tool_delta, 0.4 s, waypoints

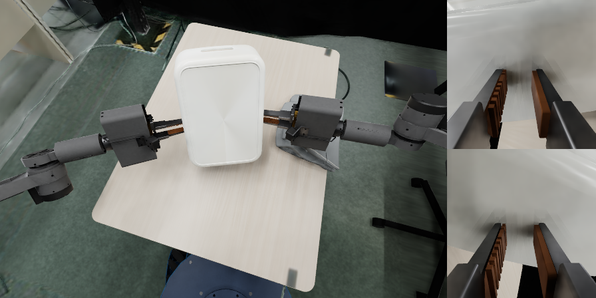R 106 457 279, -94 17 30, -11 -97 22, 18. L -115 455 253, 93 15 33, 1 90 -44, 17. Base. Head 0 67. Camera 595, -1 92 39, 100 1 0

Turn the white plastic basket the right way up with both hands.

R515503503493507483499 L510499492505507519501 B500500500 E500500
